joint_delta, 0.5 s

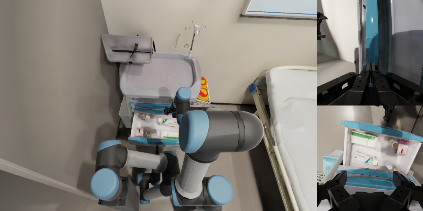R joints -177 -76 128 -152 -85 173, 477 -72 57, 17 9 -98, -18 98 5, 85. L joints -262 39 79 -197 36 -13, 368 27 -316, 82 0 58, 58 0 -82, 1. Camera -119 31 1008, 57 0 -82, 4 -100 3

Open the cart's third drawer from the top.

R511522492480495555500 L509488518508502484499
